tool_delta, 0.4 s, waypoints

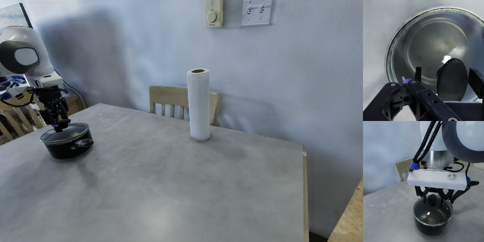R -494 313 614, 0 100 -1, -14 1 99, 65. Camera 428, -3 47 88, 100 7 0

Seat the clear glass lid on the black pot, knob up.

R499503499500500500501
